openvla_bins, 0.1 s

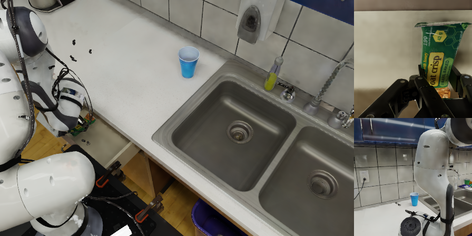R -421 24 1231, 15 41 90, -78 -51 36, 37. Camera 1098, 0 -56 -83

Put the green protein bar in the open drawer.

128 129 130 128 128 128 0
